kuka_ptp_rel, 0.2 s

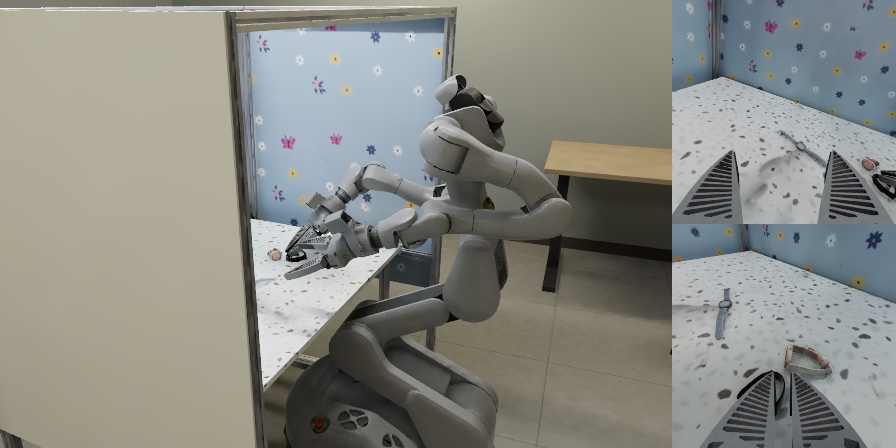R joints -73 -21 -6 -120 -12 -54 55, 531 -87 29, 51 57 -65, 75 -67 -1, 19. L joints 142 -17 -10 -167 -16 32 -10, 348 262 165, 92 0 -40, 13 -95 28, 119. Camera -299 1606 812, 34 -87 -34, -93 -37 0

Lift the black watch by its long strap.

R: PTP_REL {A1 -0.11, A2 0.17, A3 0.06, A4 0.08, A5 0.01, A6 0.25, A7 -0.18}
R: GRIP(0.0)
